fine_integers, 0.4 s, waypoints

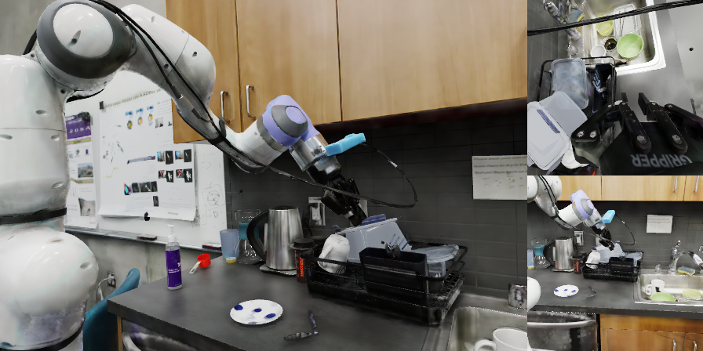R 552 -290 261, 16 -50 -85, -97 7 -23, 27. Camera -170 -551 387, 81 59 -2, 59 -81 -5
55198,-28961,26093,18645,-21239,7429,2674

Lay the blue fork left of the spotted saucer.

61952,-31164,23920,19841,-17464,8641,2647
